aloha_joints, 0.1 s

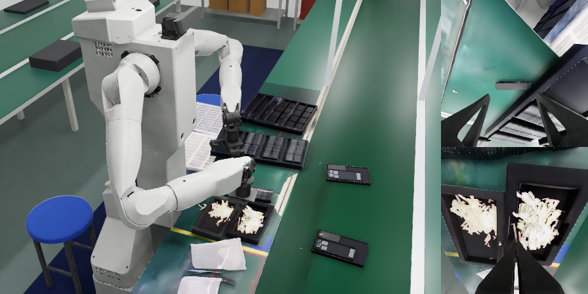R joints -31 -47 62 112 36 -53 87, 411 -133 62, -6 1 -100, 100 6 -6, 2. L joints 30 68 -79 -132 -47 18 74, 261 213 55, 6 5 -100, -62 79 0, 84. Camera 815 -1444 1299, -29 77 -56, 94 35 0
[0.531, 1.185, -1.387, -2.309, -0.828, 0.318, 1.284, 0.93, -0.547, -0.813, 1.076, 1.947, 0.631, -0.922, 1.521, 0.02]

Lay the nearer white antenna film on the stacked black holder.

[0.552, 1.239, -1.357, -2.336, -0.766, 0.302, 1.279, 0.93, -0.547, -0.808, 1.073, 1.943, 0.620, -0.925, 1.528, 0.04]
